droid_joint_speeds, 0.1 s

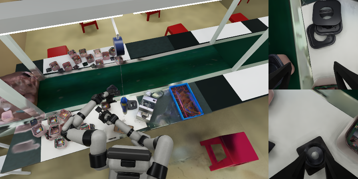R joints -1 -15 -57 -83 -6 57 -5, 371 288 54, 32 58 -75, 87 -49 -1, 30. L joints -27 54 -32 -107 3 24 -55, 511 179 144, 26 -48 -84, -96 -20 -18, 66. Camera -82 -20 1304, 51 3 -86, 8 -100 2

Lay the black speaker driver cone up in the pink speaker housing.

[0.18, 0.32, 0.13, -0.49, 0.23, -0.24, -0.17, 0.83, 0.00, 0.00, 0.00, 0.00, 0.00, 0.00, 0.00, 0.25]
